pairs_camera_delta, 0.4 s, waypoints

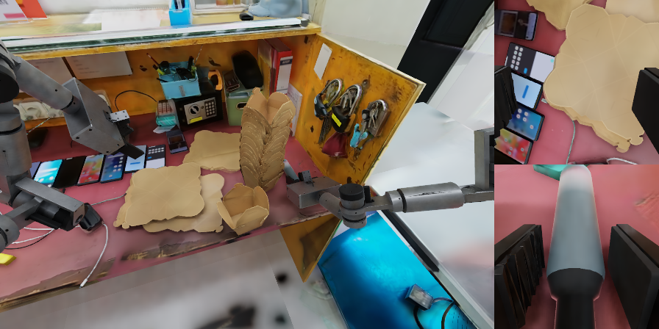R 174 51 778, -27 -26 93, 95 -21 22, 40. L -304 -60 558, 17 32 93, 53 77 -36, 72. Base. Head 0 45. Camera 610, 1 -71 -71

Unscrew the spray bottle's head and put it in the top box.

R: position x=-2 y=+0 z=+5 rotation rx=-5.2 ry=+1.2 rz=-1.6 grip=-2 | L: position x=+0 y=+0 z=+0 rotation rx=+0.0 ry=+0.0 rz=-0.1 | base forward=+0 left=+0 turn_left=+0.0
